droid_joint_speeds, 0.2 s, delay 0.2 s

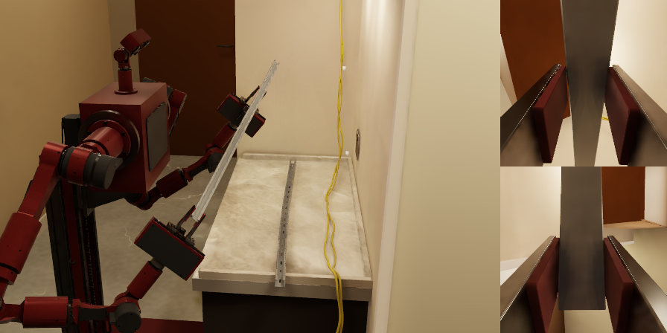R joints 77 -40 -102 -108 40 -58 -103, 294 -422 225, 59 30 75, -78 -3 63, 23. L joints -69 -126 118 -138 76 -23 58, 388 286 374, 62 -4 78, 79 2 -62, 23. Camera 559 -1715 829, -10 93 -34, 99 10 0

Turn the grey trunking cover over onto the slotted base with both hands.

[-0.04, 0.22, 0.08, -0.10, 0.29, 0.48, 0.16, 1.00, -0.13, 0.61, 0.60, -0.05, 0.55, 1.30, -0.32, 1.00]
